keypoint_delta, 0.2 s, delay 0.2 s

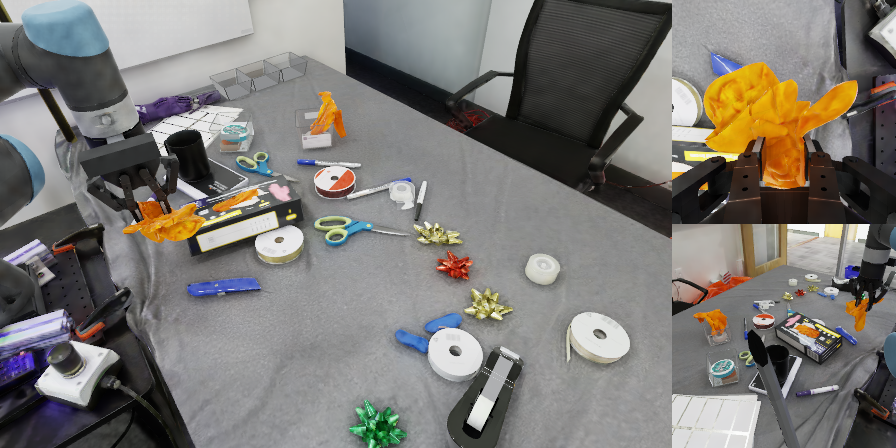R -321 422 506, 0 100 0, -88 0 -48, 28. Camera 614, -4 68 73, 100 5 0

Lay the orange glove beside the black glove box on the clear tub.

R510493505491499496510499504
